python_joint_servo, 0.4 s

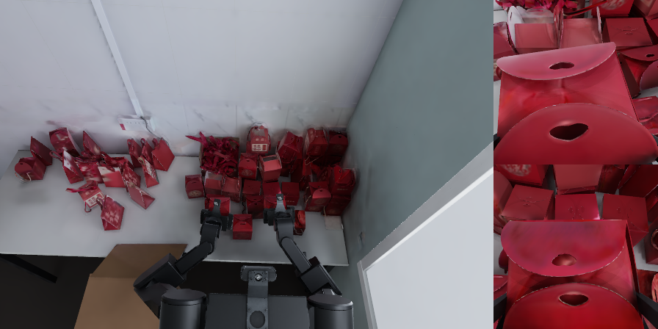R joints -23 12 36 -108 -5 -32 78, 473 -100 201, 72 7 -69, 11 -99 1, 87. L joints 24 -30 -46 116 21 44 -65, 450 153 196, 76 -10 -64, -14 -99 -1, 89. Camera -113 43 1385, 57 0 -82, 3 -100 2
right.servo_j([-0.397, 0.210, 0.624, -1.890, -0.086, -0.561, 1.362])
right.gripper.move(0.087)
left.servo_j([0.414, -0.520, -0.803, 2.024, 0.364, 0.762, -1.135])
left.gripper.move(0.089)

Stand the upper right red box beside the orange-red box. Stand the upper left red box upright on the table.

right.servo_j([-0.311, 0.175, 0.657, -1.766, -0.116, -0.578, 1.281])
right.gripper.move(0.082)
left.servo_j([0.247, -0.562, -0.776, 1.925, 0.481, 0.679, -0.849])
left.gripper.move(0.084)
